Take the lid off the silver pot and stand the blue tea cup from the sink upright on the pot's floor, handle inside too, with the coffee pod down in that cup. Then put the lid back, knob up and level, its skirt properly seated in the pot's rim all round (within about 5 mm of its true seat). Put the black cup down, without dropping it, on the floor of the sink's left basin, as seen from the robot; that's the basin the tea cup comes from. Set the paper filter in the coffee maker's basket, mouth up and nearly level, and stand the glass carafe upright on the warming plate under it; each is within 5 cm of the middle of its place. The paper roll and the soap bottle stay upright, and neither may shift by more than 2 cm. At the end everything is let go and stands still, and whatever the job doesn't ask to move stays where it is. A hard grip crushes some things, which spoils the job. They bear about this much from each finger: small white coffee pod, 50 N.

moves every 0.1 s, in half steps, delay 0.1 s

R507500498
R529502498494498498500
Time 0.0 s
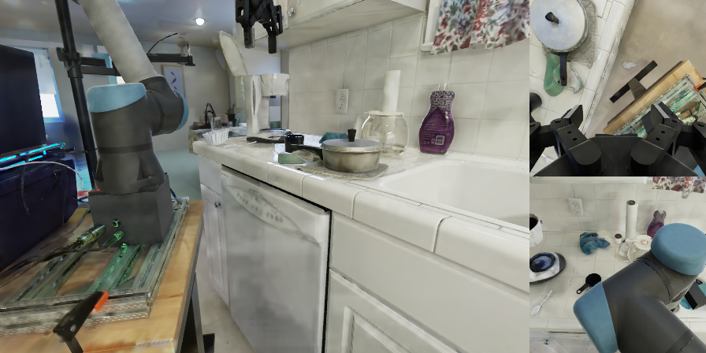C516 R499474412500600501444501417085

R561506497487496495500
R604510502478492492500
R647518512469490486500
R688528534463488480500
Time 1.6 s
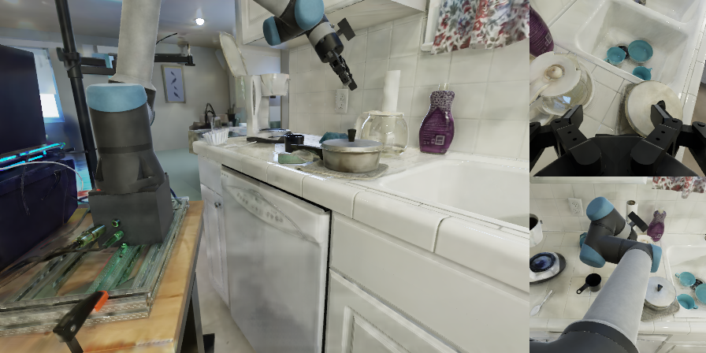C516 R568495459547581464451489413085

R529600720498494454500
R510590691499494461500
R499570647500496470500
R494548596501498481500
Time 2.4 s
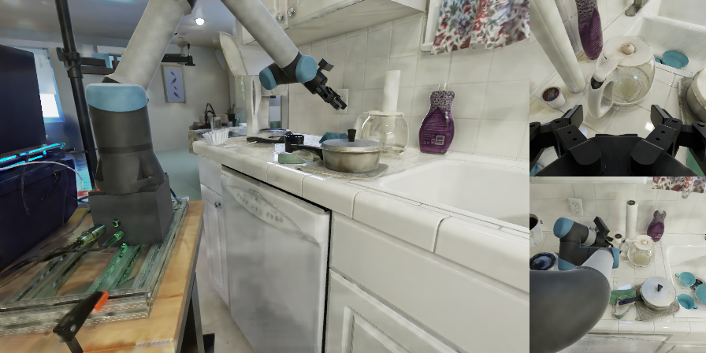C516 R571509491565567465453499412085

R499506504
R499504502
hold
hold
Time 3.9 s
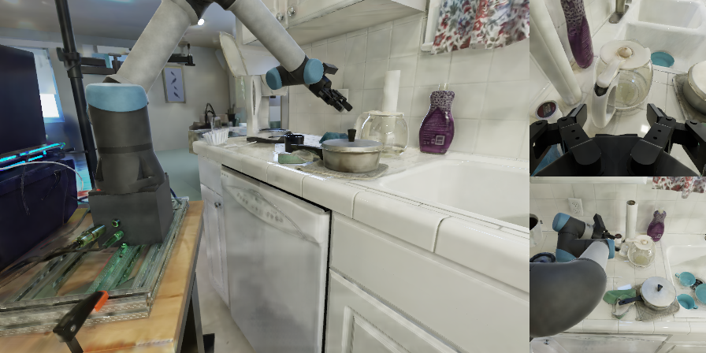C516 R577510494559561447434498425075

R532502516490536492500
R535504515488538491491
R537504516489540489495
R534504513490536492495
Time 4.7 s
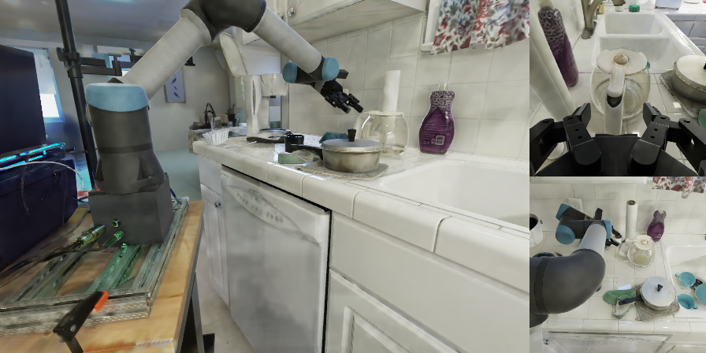C516 R585511496544553428415499447062

R532516484494520493500
R527518478495514496500
R523520472498508499500
R521522465
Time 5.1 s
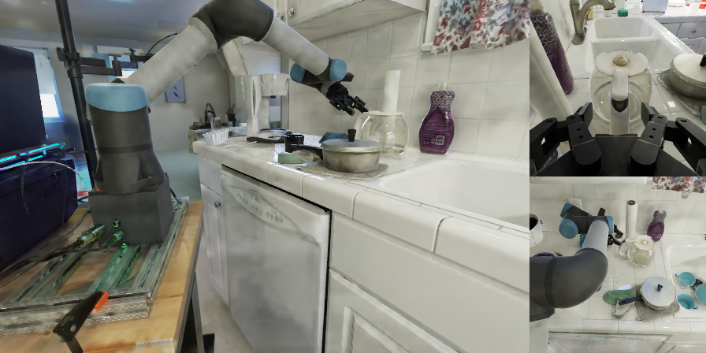C516 R588513494540551424412500453062

R521524461
R522526459
R520528458
R520528456
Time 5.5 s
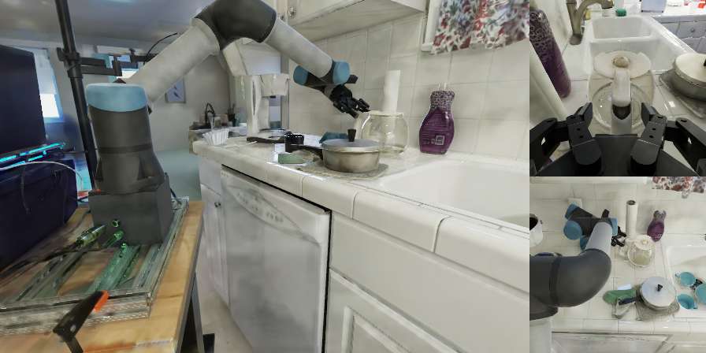C516 R591516490540551424411500454062

R520530456
R518524464
R514522469
R512518474
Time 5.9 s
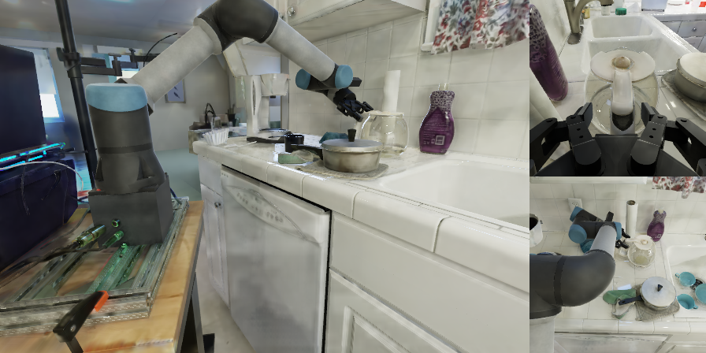C516 R593518486540551424411500454062

R507514481498502499460
R506510485498502499460
R503508491498500499460
R501506492
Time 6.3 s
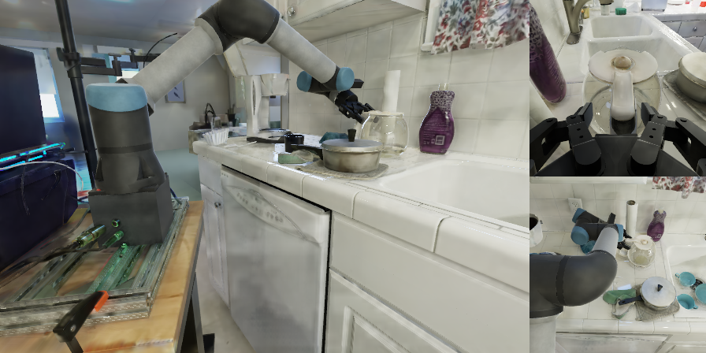C516 R594519485540550423411500454048

R500504494500500500460
R500504494499500502466
R500504494499500502472
R500504496499500502472
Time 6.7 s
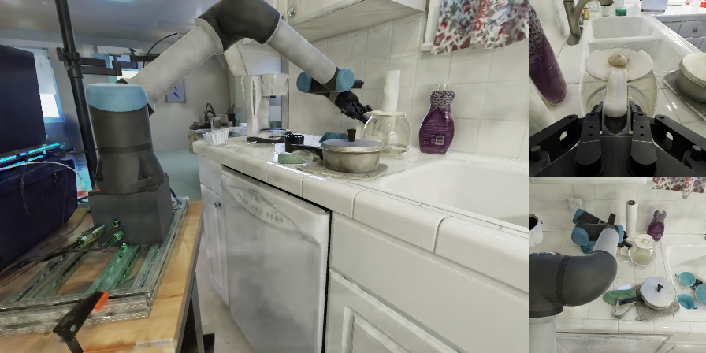C516 R594520484540550423411500454028

R500504496499502502472
R500504496
R500504496
R500504496
R499504497
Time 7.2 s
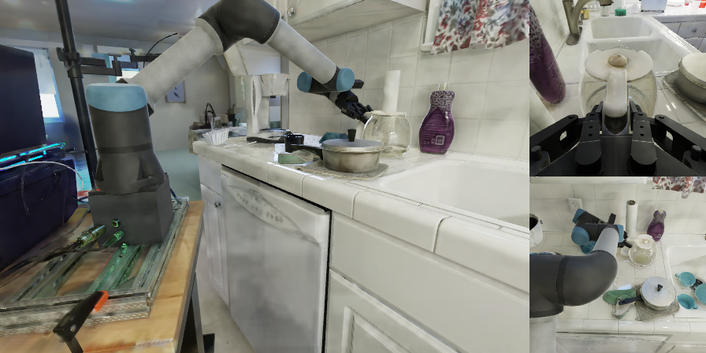C516 R594520484540550423411500454028

R499474497502498501490
R496446499502496501490
R483426500502480501490
R470412501500466500490
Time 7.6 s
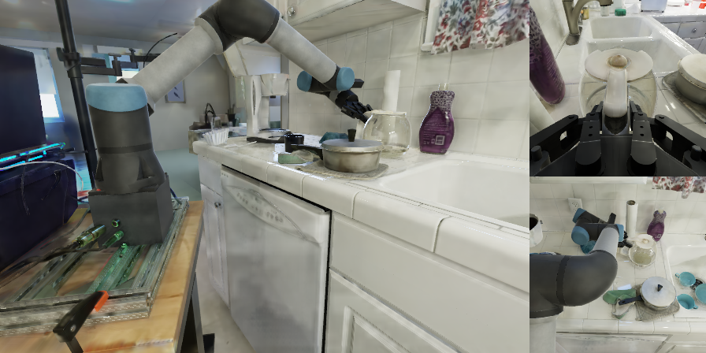C516 R593516484541550424412499452028

R458414504501452498490
R449420506501444498490
R442426508501438498490
R439430509501436498490
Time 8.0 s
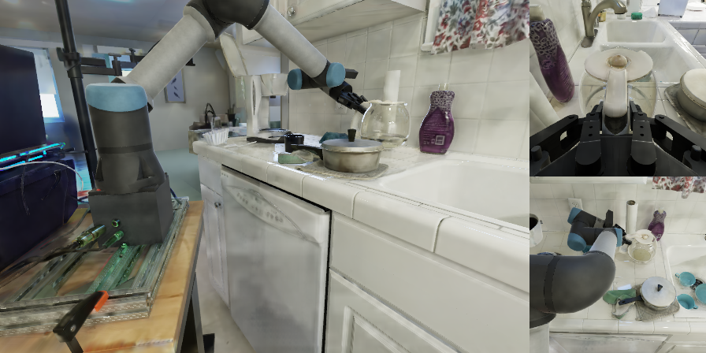C516 R589509484554551433422499437028

R437432509501436498490
R437432509501436498490
R437432509501434496490
R436432510501434496490
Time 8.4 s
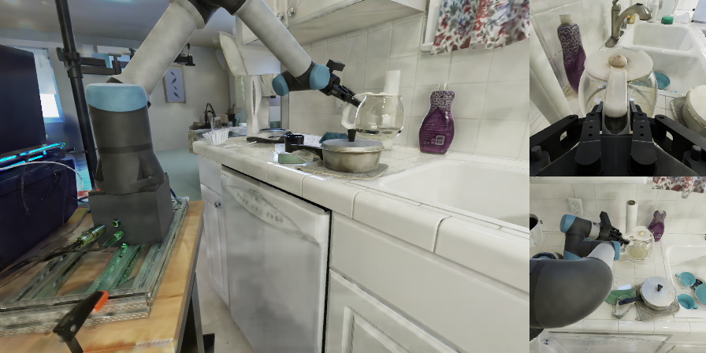C516 R582503485569552449442498419028

R436434510501434496490
R437434509500434496490
R437434509500436496490
R437434509500436496490
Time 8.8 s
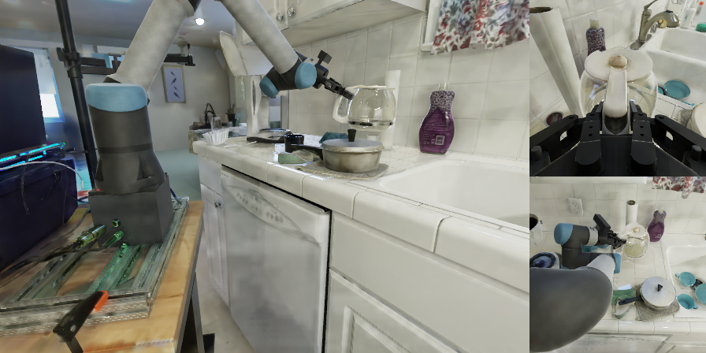C516 R573496486581552473469499405028

R452446508501450496490
R466458505501466496490
R482470504501480496490
R491478501501490498490
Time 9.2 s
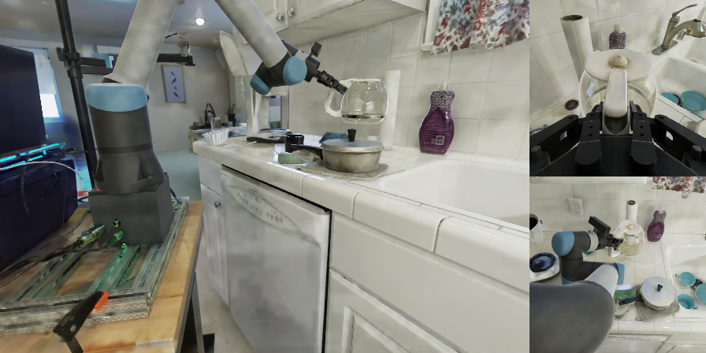C516 R569492487585551487485499401028

R496482500
R498484499
R498486499
R500490500
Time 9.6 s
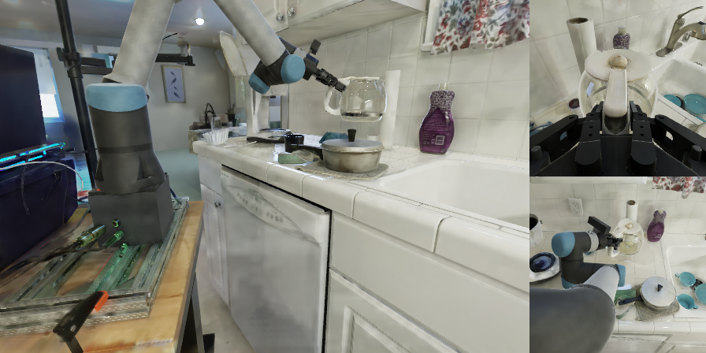C516 R568491487585551488487499401028

R500496500
hold
hold
hold
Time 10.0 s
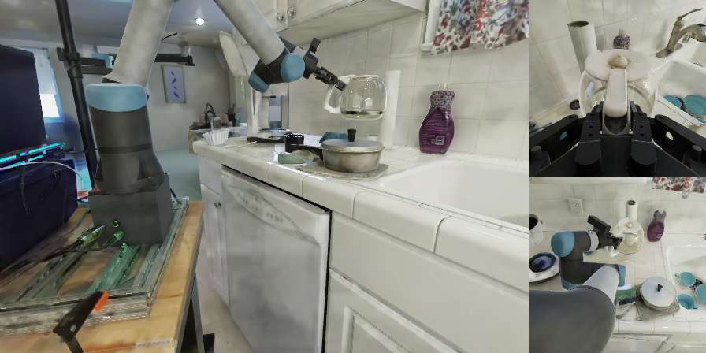C516 R568490487585551488487499401028

hold
R501504503
R502510511499492504490
R504520523497482509490
R506532541493470514490
R505544555490456520490
R501554571489444524490
R497560584488432526490
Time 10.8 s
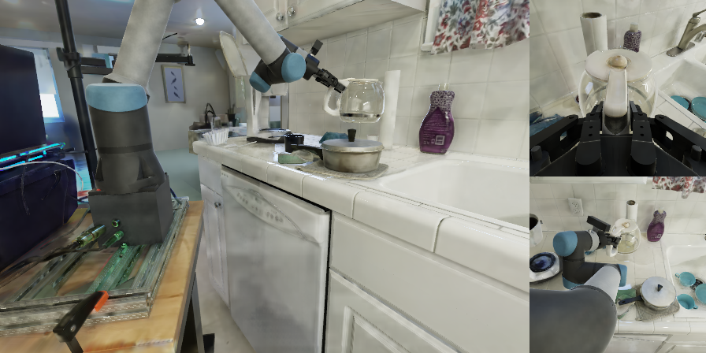C516 R569494494582557501504496400028

R488564596490420526490
R479562603491412524490
R468556610494404523490
R456546612497400518490
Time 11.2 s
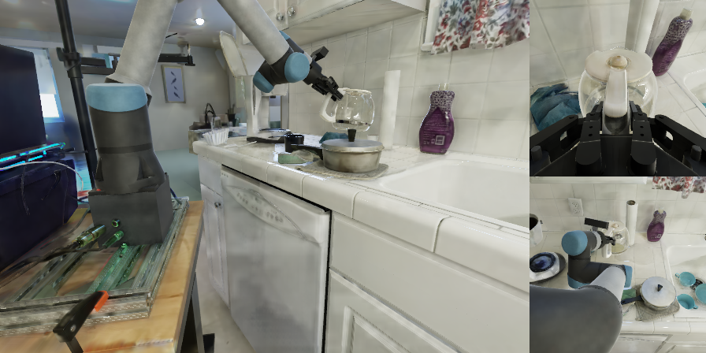C516 R567500504573564522534494406028

R444534609503396516490
R436520604509396510490
R430506598513398505490
R426490590520402499490
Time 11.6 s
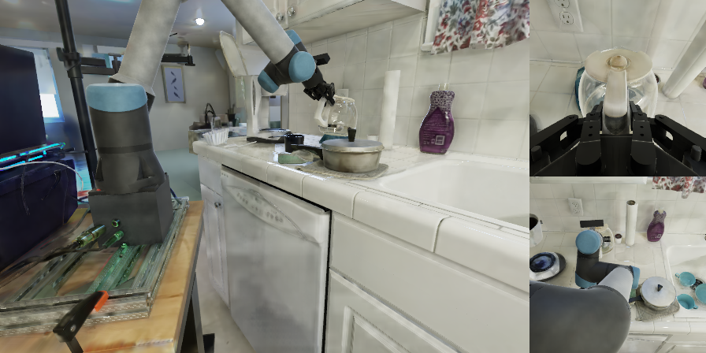C516 R560504519551568554574499432028

R424478578523408496490
R426466566528414493490
R430460555529424490490
R437456543529434490490
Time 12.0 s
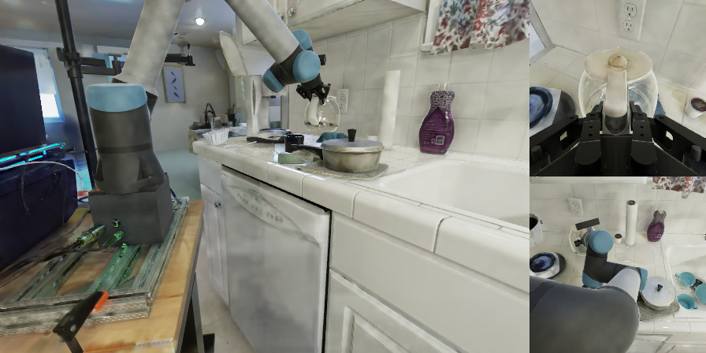C516 R552501527531561573592502460028

R446456531528444489490
R456460522525456490490
R469470514520468492490
R480480508512480496490
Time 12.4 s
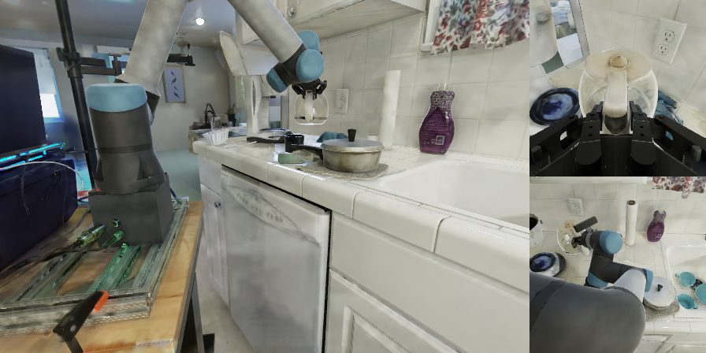C516 R546496530516551584598500481028

R488490504507488498490
R495496502504494500490
hold
hold
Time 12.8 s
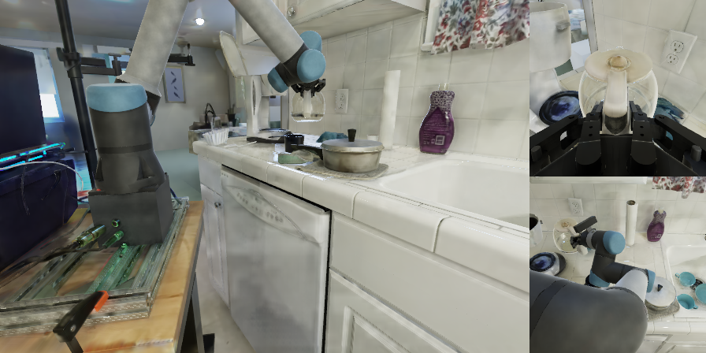C516 R544494531513549586599500486028

hold
hold
R493508506
R488516515
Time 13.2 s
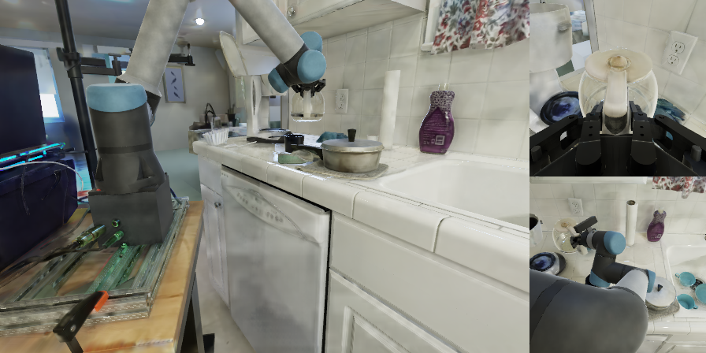C516 R544495531512548587599500486028

R482522521
R478528526
R474532529
R472534530
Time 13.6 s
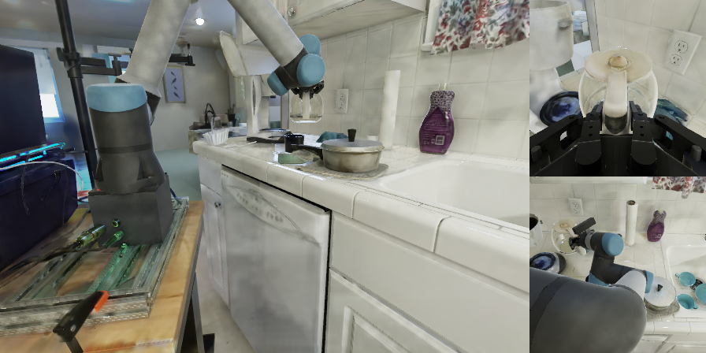C516 R543497533512548587599500486028

R476528523497500501490
R474526524
R472524524
R469526527
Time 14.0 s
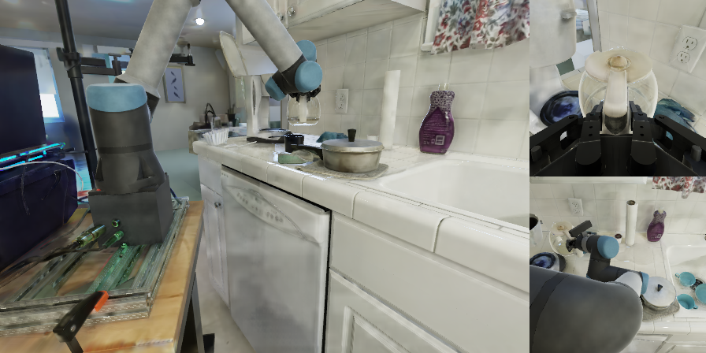C516 R540500536512548587599500486028

R464526527
R464528529
R462528528
R461528530
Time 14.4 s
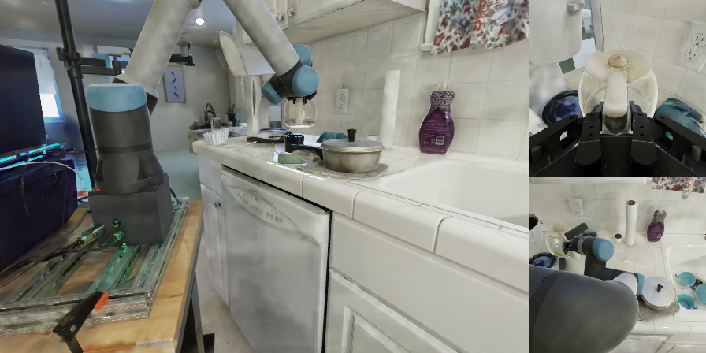C516 R536503540512548587599500486028

R465524525
R461518524
R458514521
R454510519
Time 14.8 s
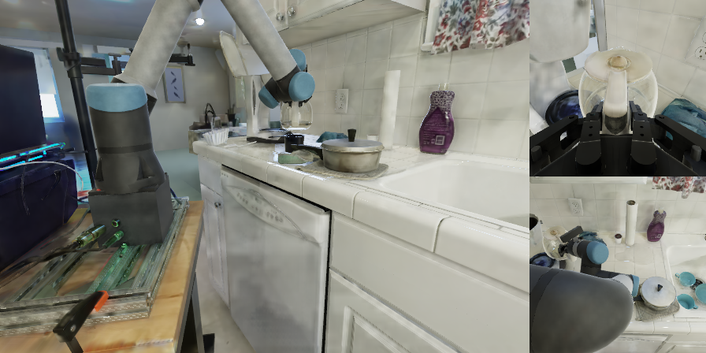C516 R532505543512548587599500486028

R453506519
R451504518
R449502517
R449500517
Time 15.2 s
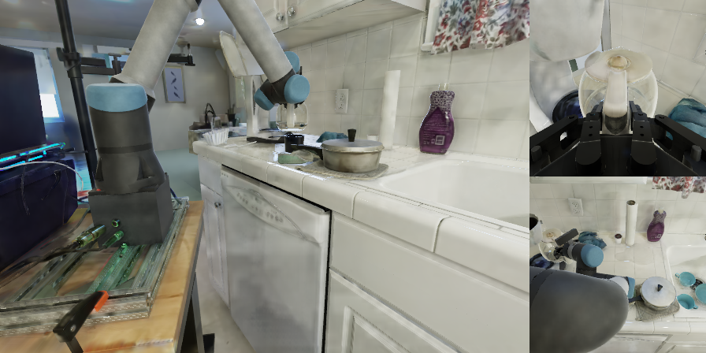C516 R527506544512549587599500486028

R451498516
R451496516
R451496516
R451496518
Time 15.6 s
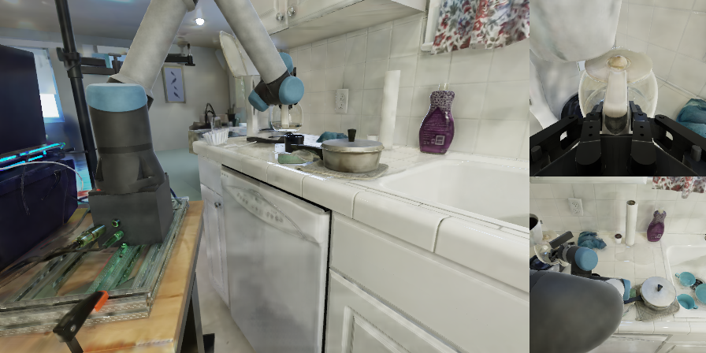C516 R522506546512549587599500486028

R449496517
R451496516
R454496515
R459500513
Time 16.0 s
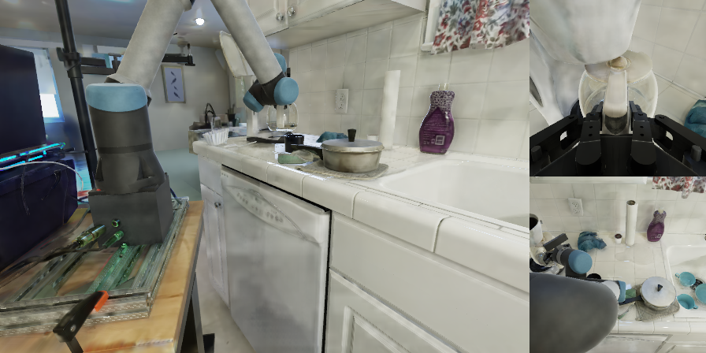C516 R516506548512549587599500486028

R464502510
R469506510
R476506506498502499527
R483506504497502501527
